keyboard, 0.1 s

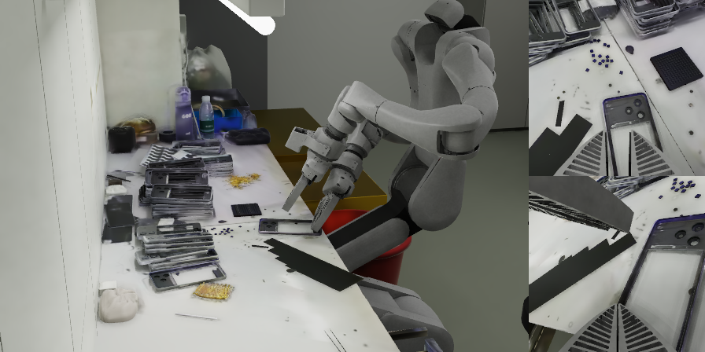R 142 788 1718, -46 62 -64, -39 51 77, 0. L 66 718 1714, -46 87 16, 24 -5 97, 25. Camera 809, 0 35 94, 100 0 0

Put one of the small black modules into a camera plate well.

L> d2 f4 w2 k1 e1 l1
